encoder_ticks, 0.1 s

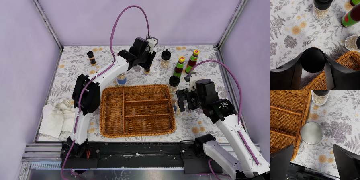R joints 18 45 46 -49 0 0, 206 -235 183, 65 22 -73, 32 -95 0, 85. L joints -37 123 110 -28 1 -2, 458 -49 175, 60 -47 -64, -61 -79 1, 40. Camera -183 2 953, 51 2 -86, 0 -100 -2
2257,2559,2577,1488,2046,2050,85,1626,3443,3296,1732,2064,2027,40

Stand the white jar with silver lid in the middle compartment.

2265,2573,2505,1578,2048,2053,85,1616,3391,3265,1713,2058,2023,0
